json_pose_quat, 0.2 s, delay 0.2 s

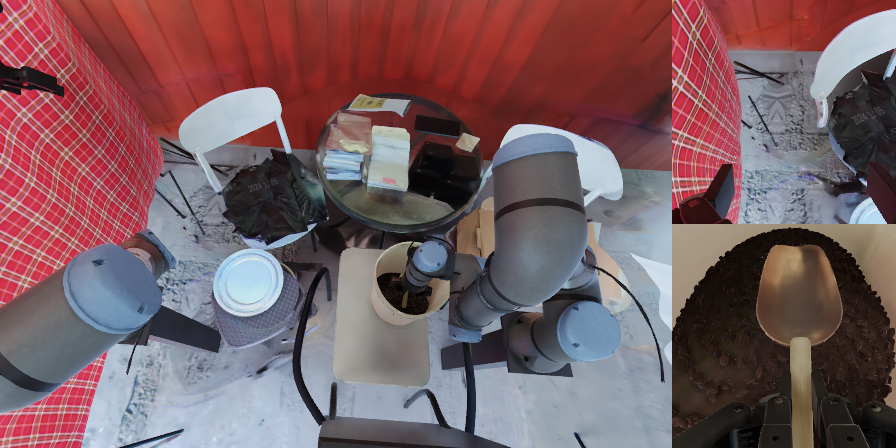R 150 -249 -144, -6 1 -100, -25 -97 1, 14. L 379 633 429, 49 1 -87, 2 -100 0, 87. Camera -141 -25 946, 44 2 -90, 7 -100 1
{"right": {"position": [0.150, -0.249, -0.144], "rotation": [0.001, -0.992, 0.124, 0.032], "gripper": 0.014}, "left": {"position": [0.379, 0.633, 0.429], "rotation": [0.002, -0.967, -0.009, -0.253], "gripper": 0.087}}

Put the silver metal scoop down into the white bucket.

{"right": {"position": [0.150, -0.252, -0.150], "rotation": [0.000, -0.992, 0.124, 0.032], "gripper": 0.000}}
